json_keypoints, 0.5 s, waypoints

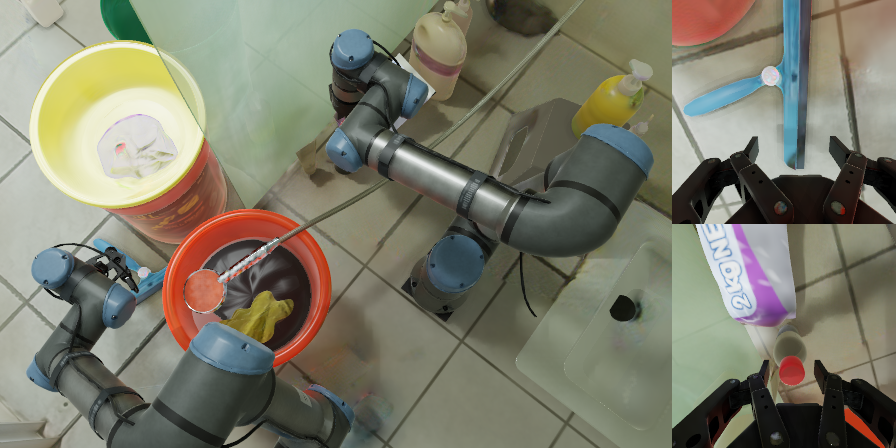R 385 -402 213, 1 0 -100, -92 38 -1, 59. L 582 240 69, 0 0 -100, -97 25 0, 88. Camera 9 110 1427, 19 -24 -95, -78 -63 0
{"right": {"points": [383.8, -401.8, 333.4, 421.1, -416.8, 213.6, 348.0, -386.5, 213.2]}, "left": {"points": [582.5, 240.8, 188.6, 530.1, 253.7, 68.7, 634.2, 226.7, 68.5]}}

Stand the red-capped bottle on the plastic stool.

{"right": {"points": [383.9, -401.8, 333.4, 401.1, -408.5, 213.4, 367.9, -394.8, 213.3]}, "left": {"points": [582.2, 239.7, 187.9, 529.9, 253.1, 68.0, 633.9, 225.7, 67.8]}}
